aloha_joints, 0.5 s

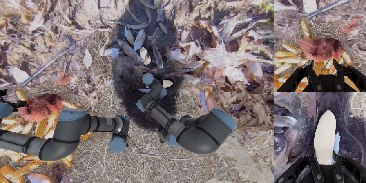R joints -53 -97 -124 -55 76 117, 450 -112 51, 6 -26 -96, -98 -20 0, 62. L joints -16 -121 -63 -86 90 54, 317 860 224, 0 0 -100, 34 -94 0, 74. Camera 214 93 1144, 17 -6 -98, -8 -100 4
[-0.273, -2.115, -1.095, -1.502, 1.574, 0.946, 0.84, -0.917, -1.694, -2.168, -0.966, 1.331, 2.038, 0.71]

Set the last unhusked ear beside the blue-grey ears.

[-0.273, -2.115, -1.095, -1.502, 1.574, 0.946, 0.85, -0.922, -1.635, -2.115, -1.078, 1.334, 2.034, 0.26]
